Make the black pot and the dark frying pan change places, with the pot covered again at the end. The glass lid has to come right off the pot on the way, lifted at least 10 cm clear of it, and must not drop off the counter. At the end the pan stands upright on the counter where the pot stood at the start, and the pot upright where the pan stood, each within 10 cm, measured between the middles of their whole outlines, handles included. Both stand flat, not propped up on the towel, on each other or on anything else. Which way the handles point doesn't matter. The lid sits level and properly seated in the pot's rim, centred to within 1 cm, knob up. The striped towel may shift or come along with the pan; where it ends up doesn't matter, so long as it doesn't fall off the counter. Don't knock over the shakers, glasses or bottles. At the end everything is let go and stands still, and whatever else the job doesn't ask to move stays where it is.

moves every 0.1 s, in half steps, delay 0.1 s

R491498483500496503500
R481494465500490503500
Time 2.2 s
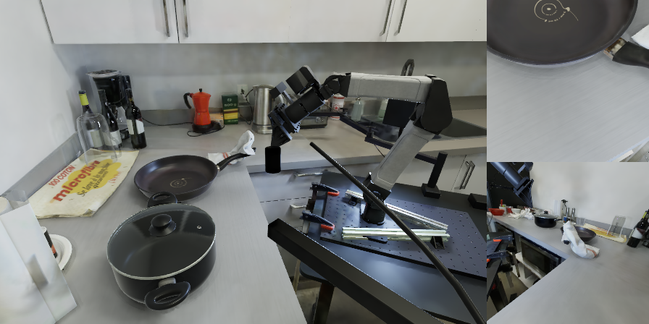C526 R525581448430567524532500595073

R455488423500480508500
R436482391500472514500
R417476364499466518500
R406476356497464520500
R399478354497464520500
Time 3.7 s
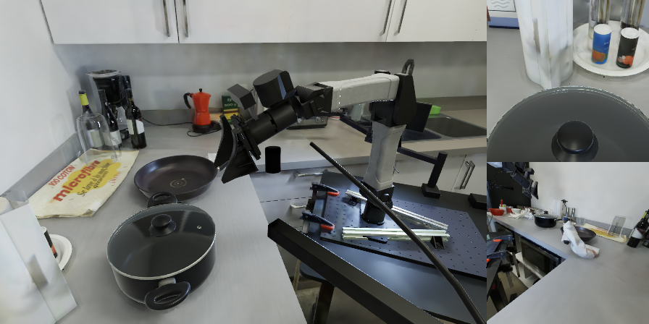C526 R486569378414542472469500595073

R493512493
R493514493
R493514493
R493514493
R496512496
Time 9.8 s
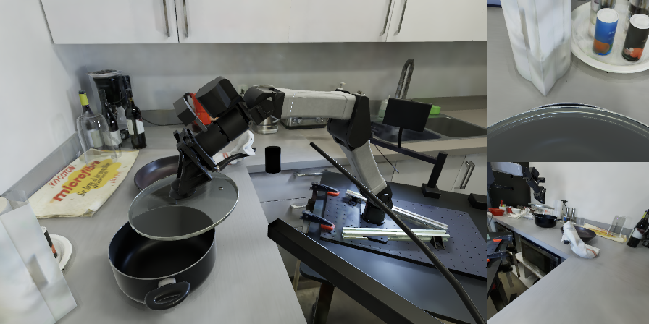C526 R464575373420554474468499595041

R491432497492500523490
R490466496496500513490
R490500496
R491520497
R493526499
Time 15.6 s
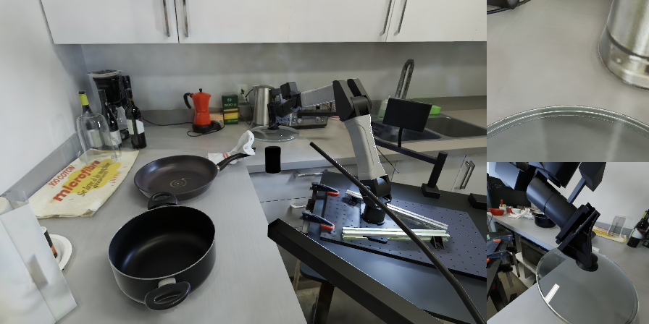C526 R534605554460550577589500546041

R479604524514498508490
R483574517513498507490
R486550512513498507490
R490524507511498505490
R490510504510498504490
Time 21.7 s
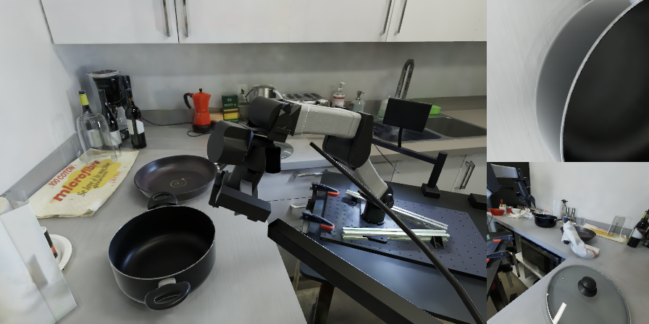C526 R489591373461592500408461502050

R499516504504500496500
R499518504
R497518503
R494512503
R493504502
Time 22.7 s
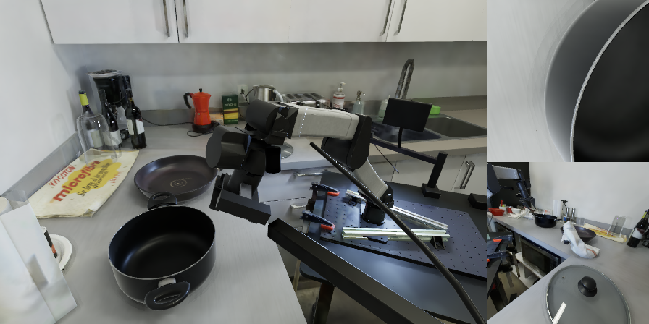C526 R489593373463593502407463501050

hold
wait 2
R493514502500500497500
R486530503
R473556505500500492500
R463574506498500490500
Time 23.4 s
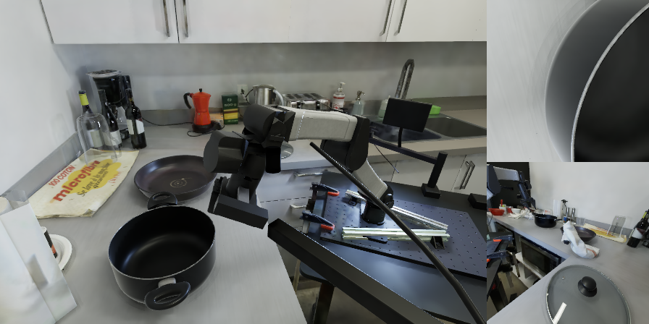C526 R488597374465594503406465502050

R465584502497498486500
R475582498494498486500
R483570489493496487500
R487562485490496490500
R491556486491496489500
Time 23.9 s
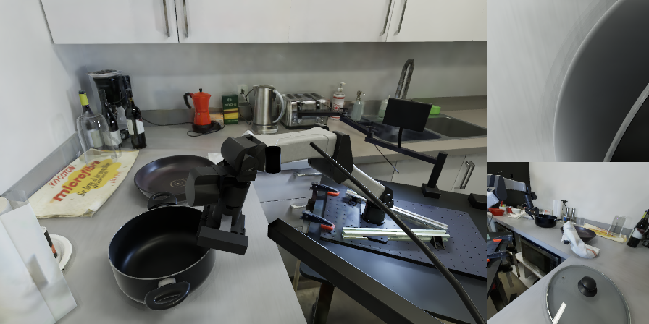C526 R483615376475597505403475502050

R491556489491498489500
R496536493494498492500
R496512493493498496500
R496486490493498502500
R496478490492498503500
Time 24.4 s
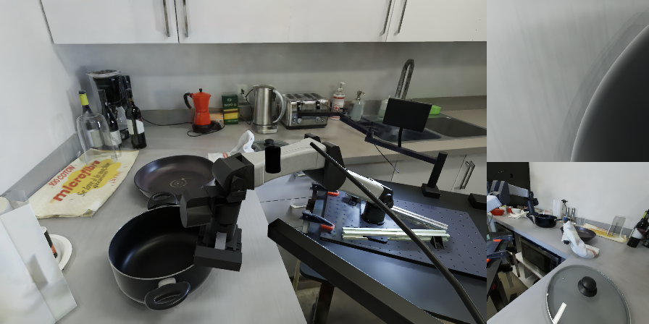C526 R482625376481598505402480502050

R500484492493498502500
R503490494
R503490494
R501490499
R501488499
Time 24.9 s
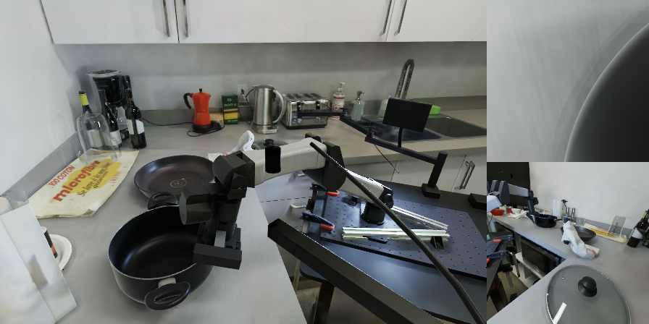C526 R482624375480598503402480502050

R500488500
R499488501
R497488500
R497488500
R497488500
R500492500
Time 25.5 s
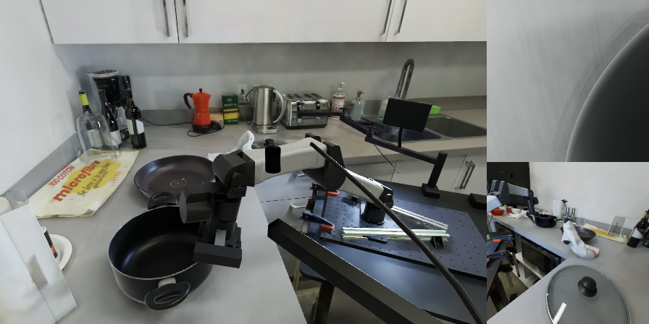C526 R482623375480598502402480502050

R500494500
R500494500
R500494500
R500494500
R500496500
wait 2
R500506500
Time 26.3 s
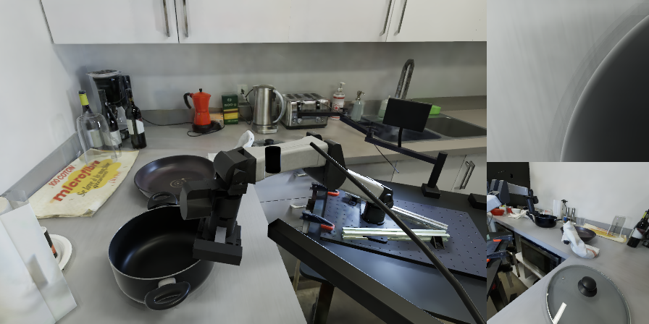C526 R482622375479598501402479502050

R500506500
R500506500
R500506500500500500460
R500506500500500500460
R500502500500500500463
R508504500501500496485
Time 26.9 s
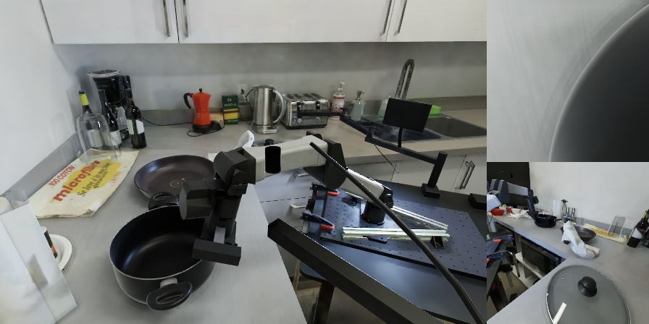C526 R482622375479598501402479502013

R497500497501500501490
R496500499501500501490
R497500500501502501490
R494486500502502507490
R490472499500502511490
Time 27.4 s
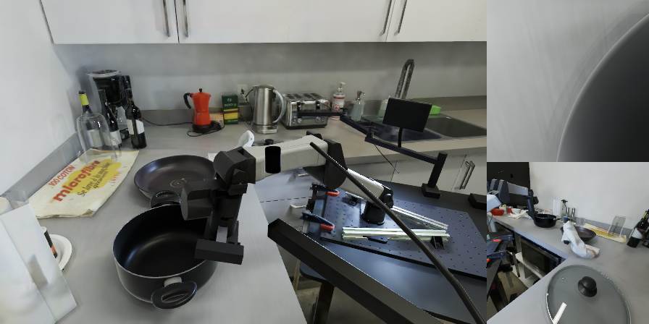C526 R483622375482598501402482502011

R499450504502502513490
R507428507502502513490
R516418510502502510490
R519408512500502511490
R509410508497502514490
R499414504496500518491
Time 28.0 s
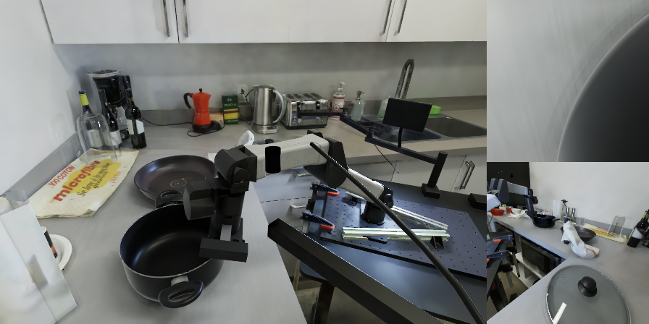C526 R488621377487599503401487501010

R489420500496500521491
R483422497495500526491
R480424497495502526491
R480424497495502526491
R477428495495500526491
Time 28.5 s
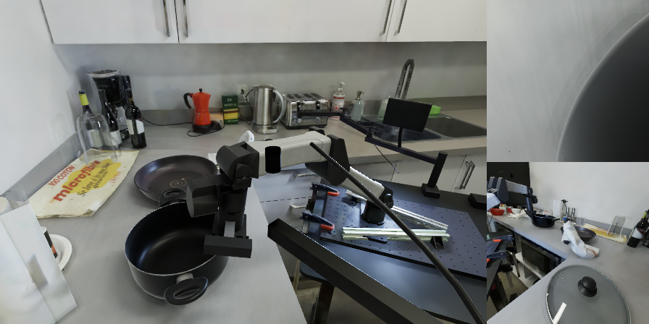C526 R490619378489599504401489501011

R474436495495502523490
R476446496496502521490
R477464497497502517490
R484484502500502511490
R489500503
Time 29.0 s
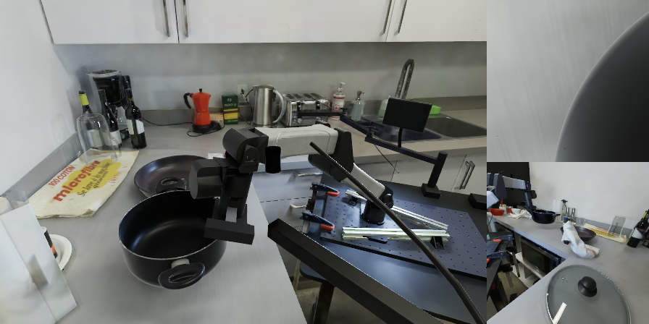C526 R488609377479598501402479502011

R492510500
R497516500
R499516501
R499514501
R500508500
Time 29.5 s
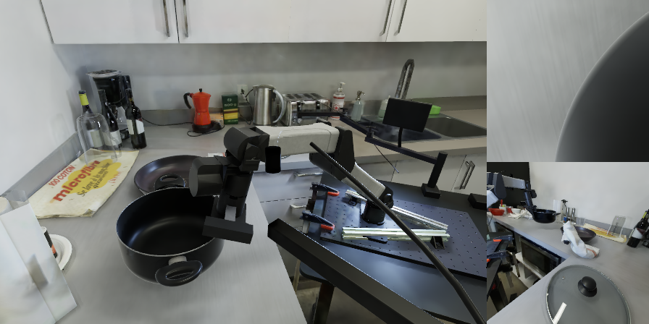C526 R487610377478598501402478502011

R499506499
R499504499
R500504500
R500504500
R500504500
R500504500
R500504500
R500504500
R500504500
R499504499
R513504484501490499490
R525506471501482499490
R557506441501458499490
R584488411497438500490
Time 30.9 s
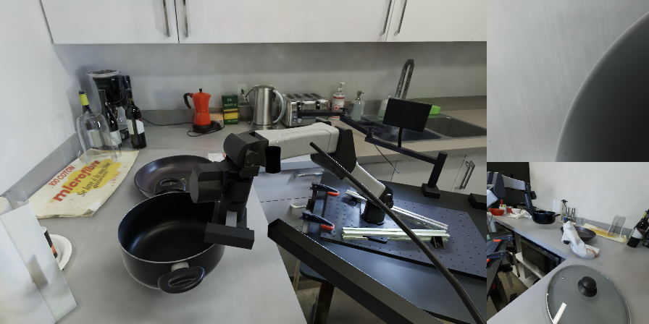C526 R489614376481598503402481499011

R599466378492420506490
R597450354483410512490
R593452345479404513490
R595464350480404509490
R589490366484412502490
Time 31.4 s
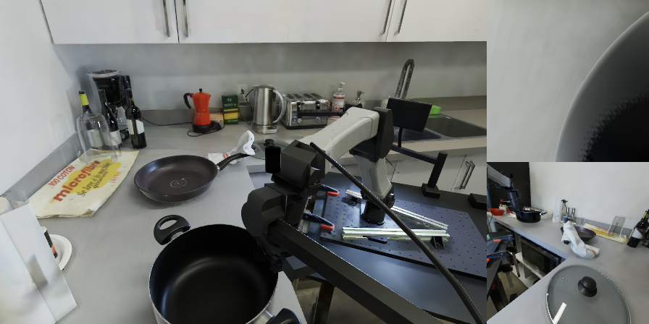C526 R511613355483598496414483451011

R585512379491420494490
R550534409496444490490
R516550438500468486490
R490560462503486486490
R478568473504496484490
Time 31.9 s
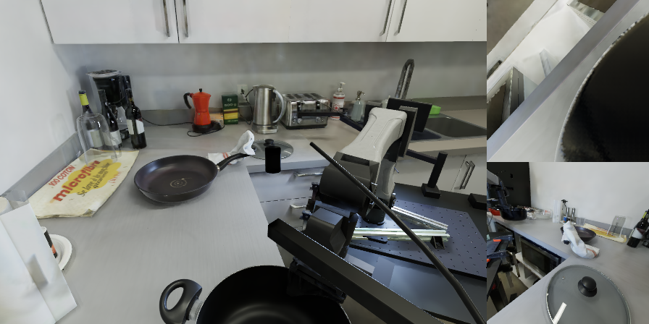C526 R523615336487599489442484421011

R491550486503498486490
R501526490500498489490
R510516493500498489491
R511518494500498489490
R511518494498498487490
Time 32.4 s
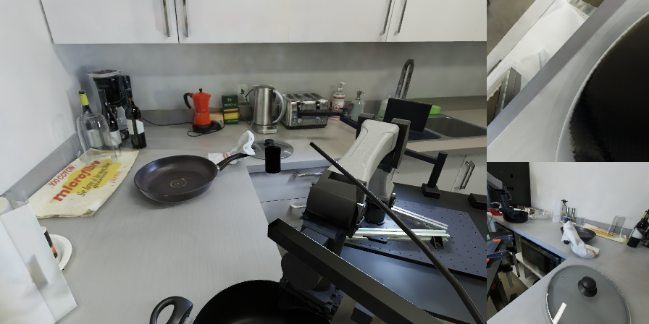C526 R520621334488599491441486420011

R511520494498498487490
R513520496500498489490
R514518497500498489490
R514514500501498490490
R514514503503498491490
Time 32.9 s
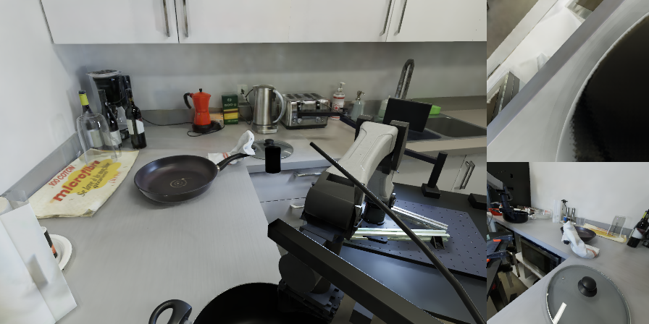C526 R519621333490599490441486420011

R513512504501498493490
R511510505501498493491
R511510505501498493491
R513510504503500494491
R513510504
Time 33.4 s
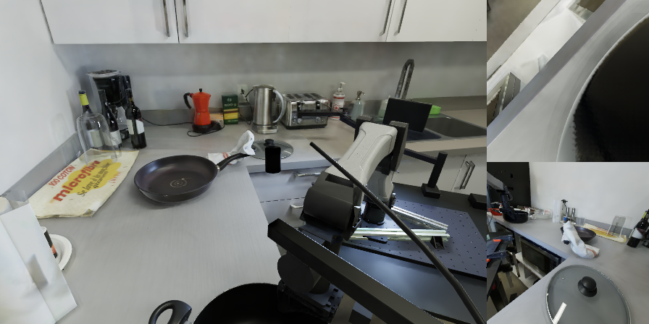C526 R519621333491599490442487420010

R511510503
R510510504
R509510506
R509510506
R509510506
R509508506
R507508504
R507508504
R507508504
R506508506
R506508506
R506508506
R506508506
R506508506
R504506504
R503506503
R503506503
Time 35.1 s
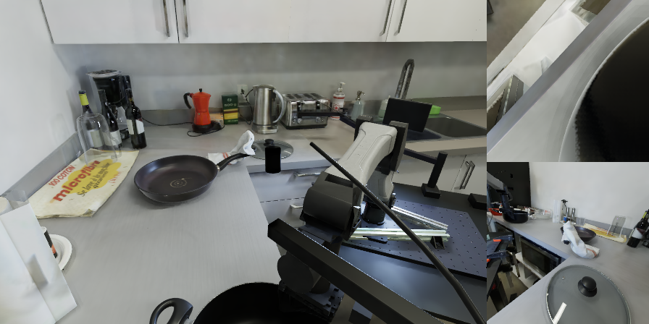C526 R520622334492599491441488421009

R503506503
R503506503
R501506504
R501506504
R501506504
R503504503
R503504503
R503504503
R503504503501498499532
R501504501501498499532
R500504503501498499529
R489492503503498506507
R483486500502500510500
R483486500502500510500
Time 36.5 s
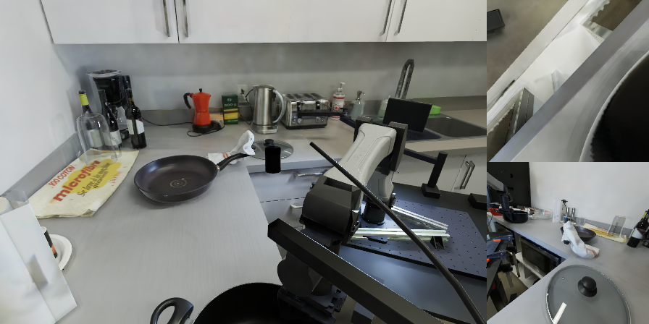C526 R522624334497599490440491420040

R484486499500500508500
R486488497500500508500
R487488496499500507500
R491470497492500511500
R494454500483498514500
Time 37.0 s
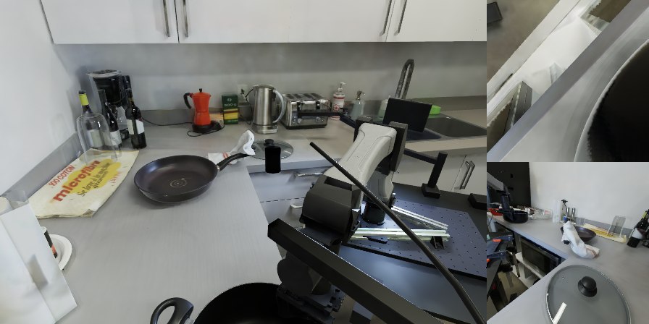C526 R521623334495599491440490420040

R503416506473498522500
R509372508462498527500
R507338510466500526500
R507328515473502519500
R485374564483520512500
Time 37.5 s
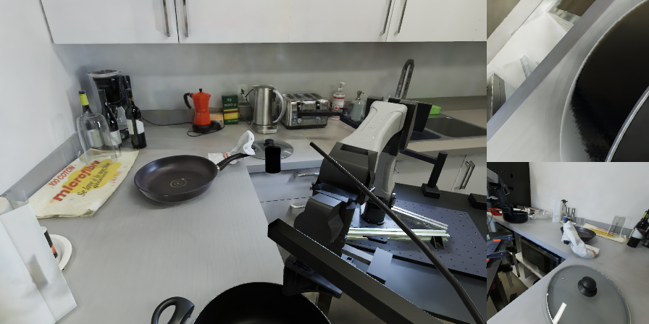C526 R522607336483596478443472423040

R469424621492540506500
R457468673497558500500
R452486693497566500500
R453494689496564504500
R453492677493558510500
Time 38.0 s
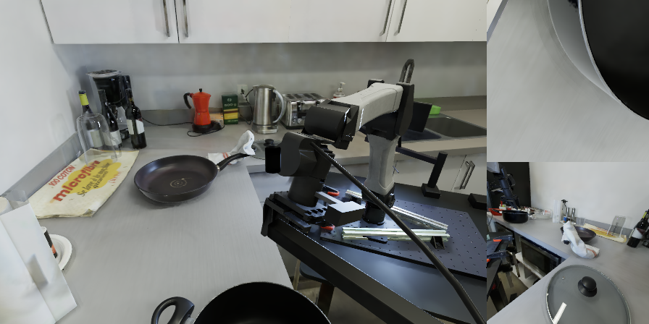C526 R513595361472594480426465443040

R454492670492550514500
R453494666490546519500
R456500666490538519500
R457504665492530520500
R456504663493524521500
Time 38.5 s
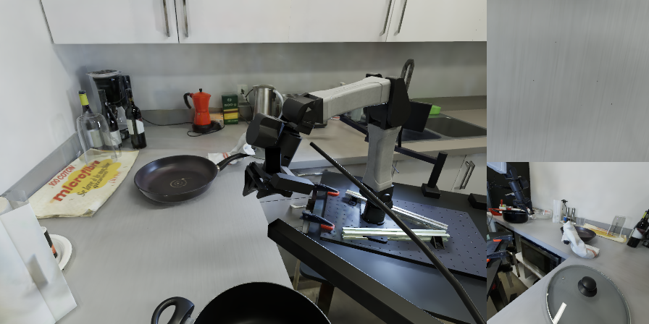C526 R504597399462592491412461473040

R457506659495520523500
R454504653493518524500
R453504652493518524500
R450506652493516524500
R448520653493516521500
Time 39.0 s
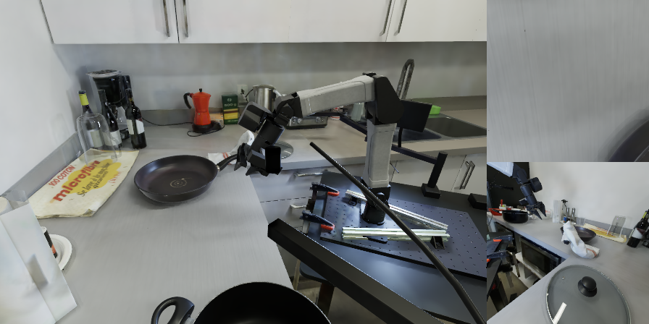C526 R496600437451587501413451494040

R448528642495514517500
R445520634493514518500
R449500598495508520500
R456488569497504520500
R469486529497498514500
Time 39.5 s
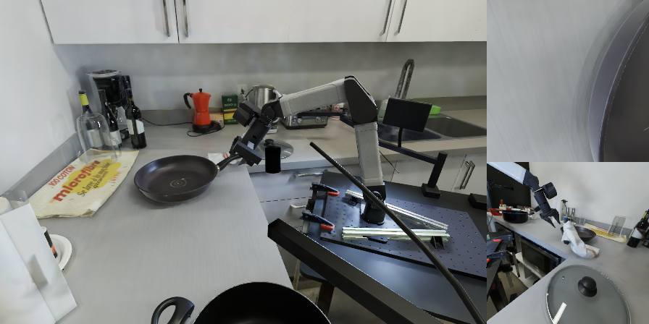C526 R490606467447584508416446509040

R477490503497494511500
R481494490496494507500
R487498490496494504500
R490498490496496504500
R490500490496496504500
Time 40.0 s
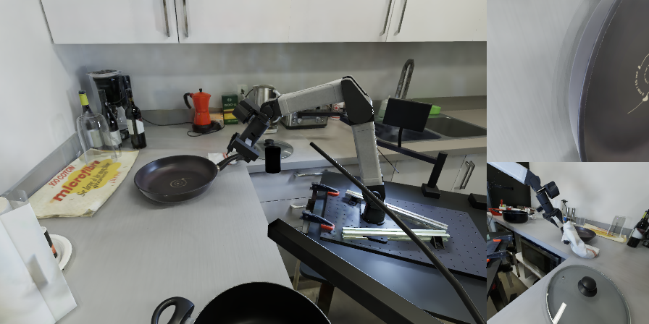C526 R488605470443582508418443509040

R493500493496496504500
R494500494
R497502497
hold
hold
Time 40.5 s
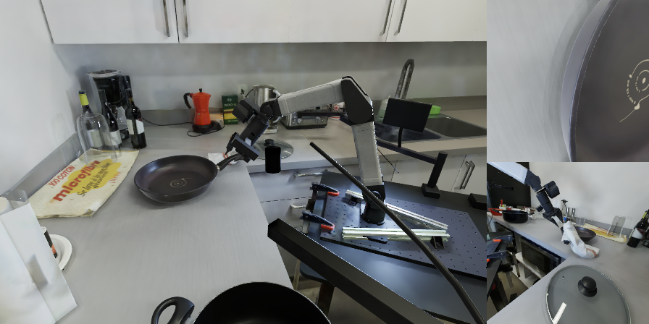C526 R486604469441581505420441508040

R503504500
R503504500
R503504500
R503504500
R503504500
R503504500
R503504500
R493520504
R483536506
R466562509
R452580512500502497500
R445578511
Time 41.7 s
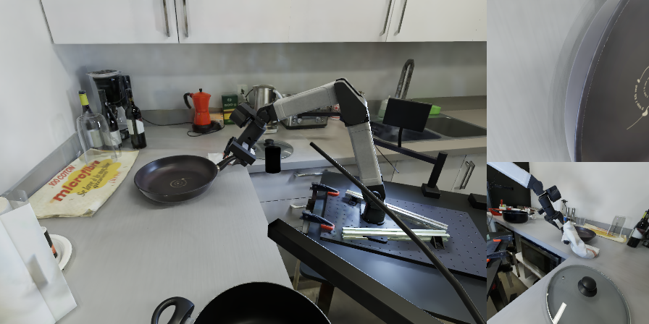C526 R483613470443582504418443509040

R442564508
R437538511506502508500
R431522514507504513500
R434514516507504513500
R438514515506504514500
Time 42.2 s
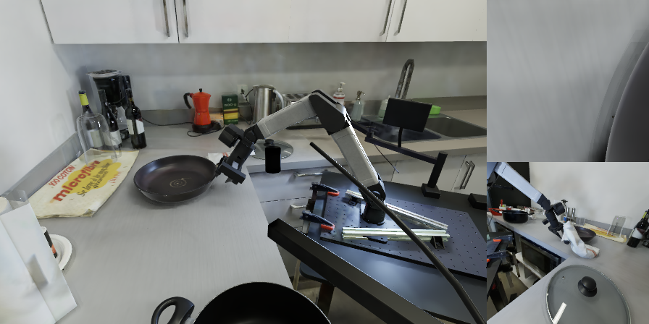C526 R477629471447585503416447509039

R448500511506502514500
R465500505504502510500
R479498502501502504500
R486498500
R486498500
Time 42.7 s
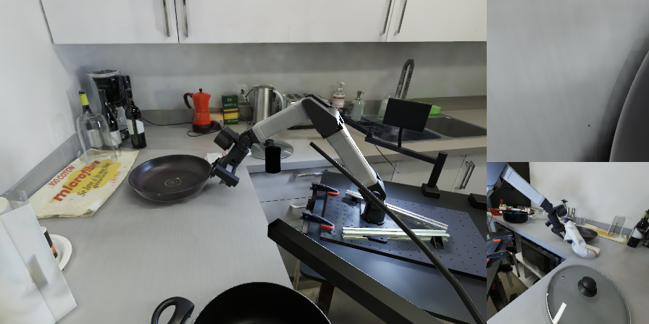C526 R471631472443582505418443508039

R489498500
R492498500
R494498500
R497498500
hold
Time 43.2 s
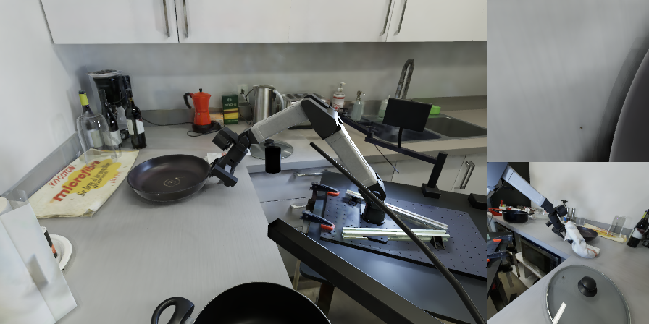C526 R470631472443582506418443508039

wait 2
R510482498
R521466498
R542442499
R564414498
R559392499
R541380501
R510408507
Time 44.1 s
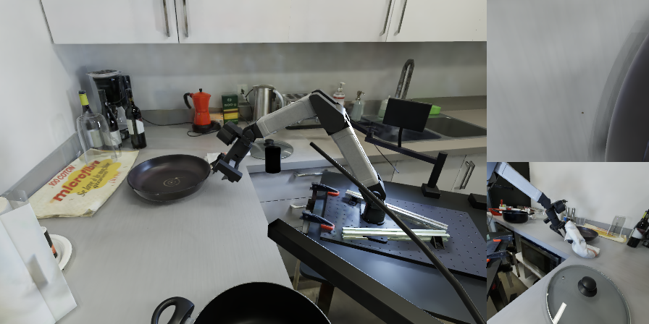C526 R474623471443582506418443509039

R487440507
R483482506
R483530503497500494500
R494572500496500487500
R492580500496500487500
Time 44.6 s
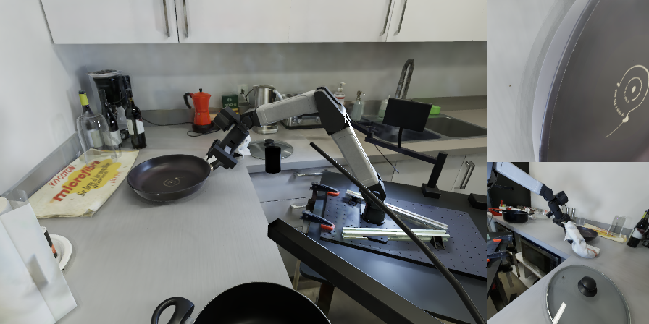C526 R469614473439579507421439508039

R479566502
R466544506
R462528510502502507500
R466524512502502507500
R480512509
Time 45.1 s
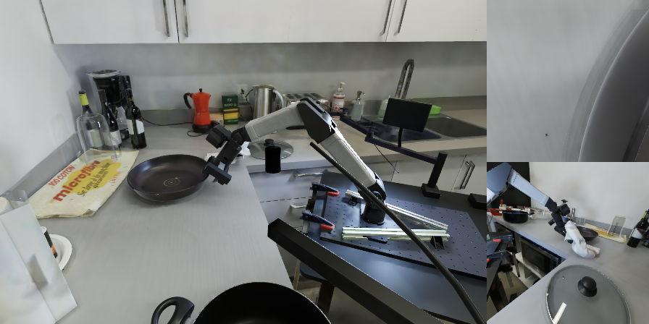C526 R464630473444583505418444508039

R492500509
R499494507
R503496506
R503494506
R504496507
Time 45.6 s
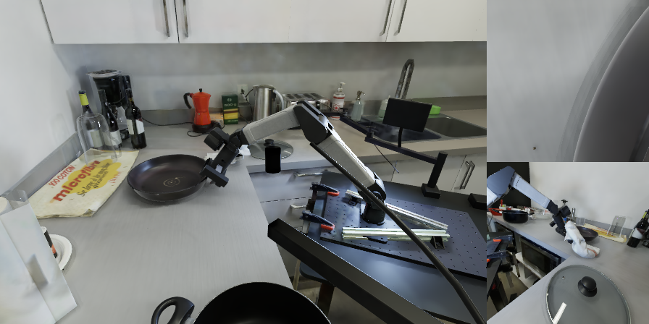C526 R462631473442582505419442508039

R503494506
R503496506
R503496503
R503496503
R501496501
R501496499
R501496499
R501496499
R501496501
R501496501
R500496500
R501496499
R501496499500500500461
R500496500500500500461
R500496500500500500474
R504502499501498499487
R504502499501498499487
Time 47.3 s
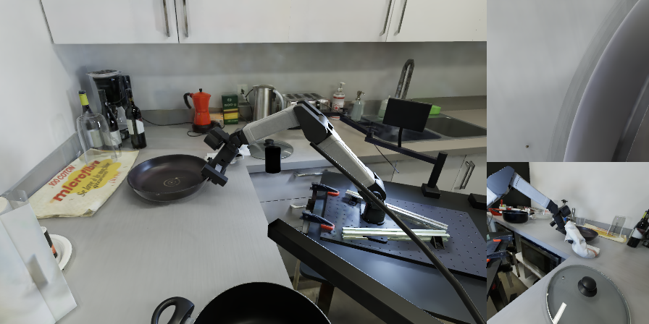C526 R461631473442581506419441509014

R504500499501498499487
R501492487501496499490
R500484475501492501490
R492474453500486503490
R486464431501480504490
R475454411502474507490
R463446394502470513490
R452436386500466517490
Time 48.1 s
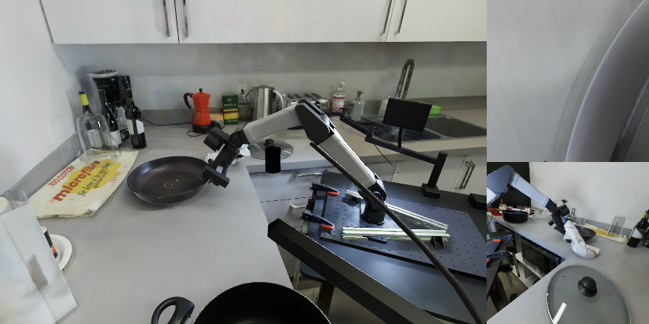C526 R463631468445583504417445507013

R445428385500464523490
R443424400500466525490
R444420417499470530490
R448418444499478530490
R451418467499484530490
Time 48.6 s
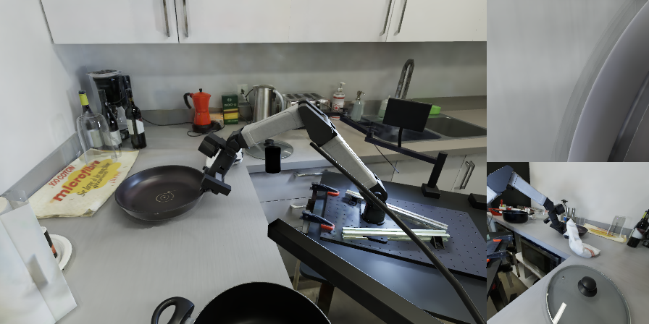C526 R461631452448585496415448495011

R453418479498488531490
R453418482498490531490
R453418482498490531490
R453418482498490531490
R453420482498490531490
